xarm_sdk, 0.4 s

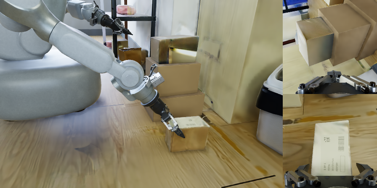R 468 -559 79, 64 -7 -77, -12 -99 0, 97. L 404 -29 366, 70 -62 -35, -8 43 -90, 0. Camera 159 -1120 507, 25 88 -41, 96 -27 1
right.set_servo_cartesian([467.7, -559.1, 79.3, 180.0, -39.9, -6.6])
right.set_gripper_position(850)
left.set_servo_cartesian([403.9, -28.6, 366.1, -111.5, 14.9, -137.0])
left.set_gripper_position(0)

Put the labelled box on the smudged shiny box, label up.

right.set_servo_cartesian([476.0, -559.1, 69.7, 180.0, -40.0, -6.6])
left.set_servo_cartesian([403.9, -28.7, 366.2, -111.5, 14.9, -136.9])
